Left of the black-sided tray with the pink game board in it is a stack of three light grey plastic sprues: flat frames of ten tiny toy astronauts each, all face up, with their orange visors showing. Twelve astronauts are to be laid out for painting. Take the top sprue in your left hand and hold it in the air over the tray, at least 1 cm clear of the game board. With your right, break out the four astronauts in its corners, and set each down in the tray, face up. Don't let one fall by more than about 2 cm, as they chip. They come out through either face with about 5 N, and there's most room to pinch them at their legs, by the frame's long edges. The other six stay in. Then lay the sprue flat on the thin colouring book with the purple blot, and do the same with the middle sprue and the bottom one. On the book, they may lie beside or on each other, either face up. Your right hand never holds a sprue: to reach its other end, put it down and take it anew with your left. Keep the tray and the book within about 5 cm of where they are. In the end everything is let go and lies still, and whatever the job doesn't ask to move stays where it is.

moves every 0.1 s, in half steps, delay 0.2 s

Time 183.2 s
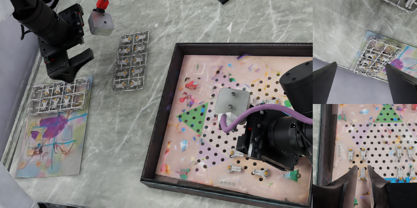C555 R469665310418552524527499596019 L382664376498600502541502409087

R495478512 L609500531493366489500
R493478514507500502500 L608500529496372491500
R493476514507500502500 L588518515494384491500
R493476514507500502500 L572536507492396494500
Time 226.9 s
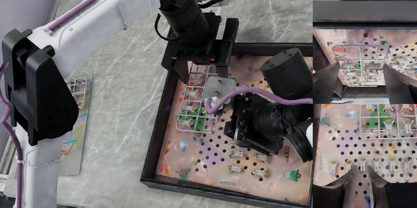C555 R464673318419554522527502596019 L453670350504600495596494474076

R500494500500502500500
R499484502504502501500
R499474504507500502500
R498462507511500503500
R496440509511500503500
R492420510509500504500
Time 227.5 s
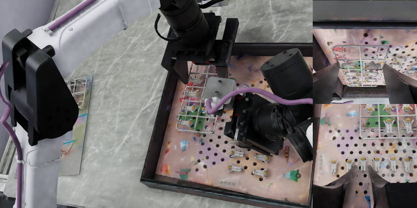C555 R464672318419554522527502596019 L453670350504600495596494474076

R457424525
R420432544504498501500
R394454553
R384482547498500499500
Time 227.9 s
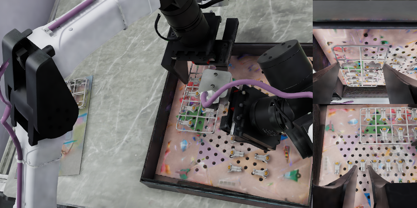C555 R461663321417551523526498596019 L453670350504600495596494474076

R402504536493504498500
R414504536495506497500
R428498534500506500500
R437494530502506501500
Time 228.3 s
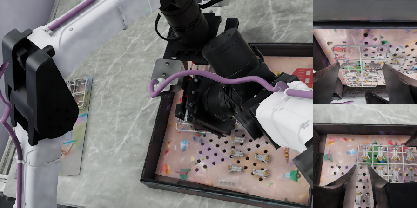C555 R443664326417553519523501597019 L453670350504600495596494474076

R458496523502506501500
R472496519502506501500
R480490519504506501500
R482486519505504503500
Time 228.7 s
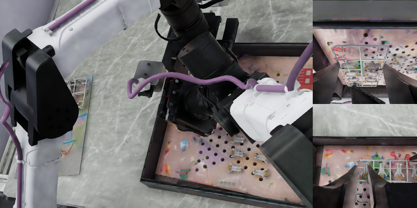C555 R439666327418555518524503597019 L453670350504600495596494474076

R482484519507504502500
R483486516507502502500
R483484516507502502500
R483484514507502502500
